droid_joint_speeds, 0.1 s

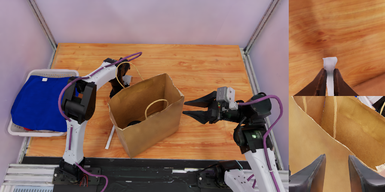R joints 8 39 43 3 -72 -4, 164 -122 344, 18 98 4, 97 -18 17, 30. L joints -21 126 98 -66 9 -7, 329 144 29, -13 -12 -98, -23 -96 14, 8. Camera -162 11 959, 51 2 -86, 2 -100 0

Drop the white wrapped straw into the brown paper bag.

[0.00, 0.00, 0.00, 0.00, 0.00, 0.00, 0.64, 0.40, -0.94, -0.45, 0.18, 0.12, 0.42, 0.99]
